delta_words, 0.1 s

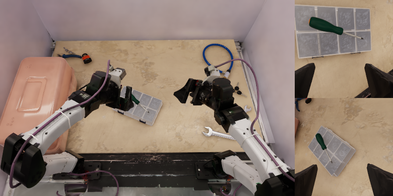R 162 761 446, -51 44 74, 82 50 26, 85. L -102 811 433, 50 70 51, 85 -29 -44, 85. Camera 965, 0 87 48, 100 0 0

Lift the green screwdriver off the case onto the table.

L right 1 away 3 tipnear 2 ccw 1 close 24
